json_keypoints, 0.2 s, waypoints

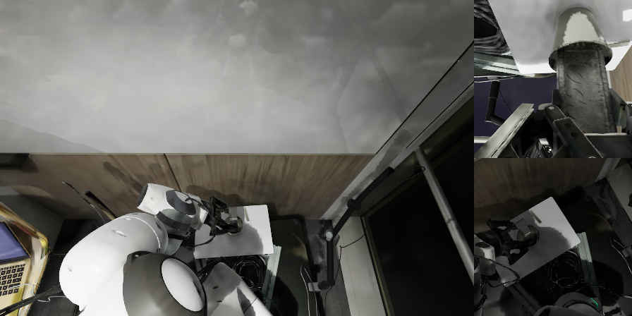R 298 17 161, 1 -72 -69, 100 4 -3, 51. Camera -2 6 1054, 54 -1 -84, -2 -100 0
{"arm": {"points": [297.0, 103.0, 243.9, 263.0, 15.0, 161.7, 333.6, 18.1, 159.6]}}

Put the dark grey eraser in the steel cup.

{"arm": {"points": [298.2, 102.0, 232.9, 283.0, 16.2, 149.0, 313.6, 17.0, 148.2]}}
